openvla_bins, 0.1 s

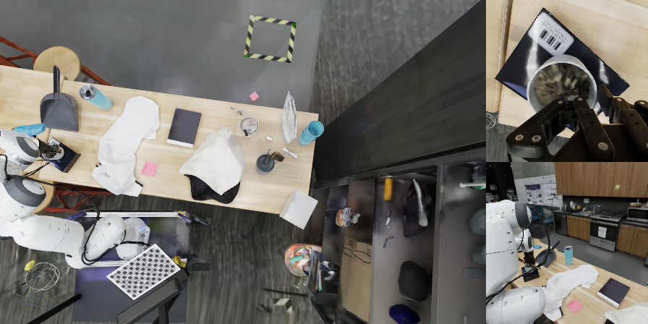R -997 -58 1331, 0 13 99, 99 -11 1, 24. Camera 1397, -1 -13 -99

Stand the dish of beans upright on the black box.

128 126 119 128 128 128 70
